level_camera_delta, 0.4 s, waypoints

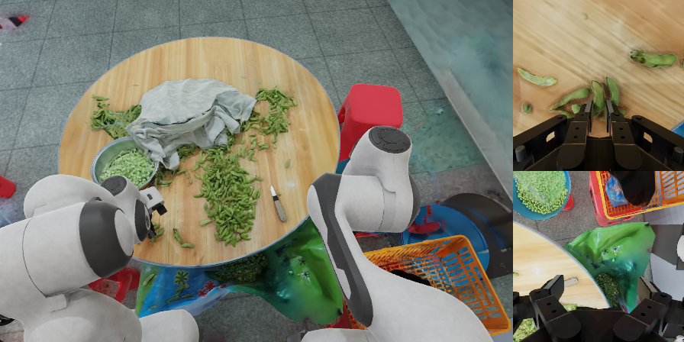R 217 759 311, -1 100 0, -4 0 -100, 85. L -370 1030 364, -1 100 0, 61 1 -79, 15. Camera 1063, -1 87 50, 100 1 0

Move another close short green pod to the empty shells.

R500500500 L501500500500500500505
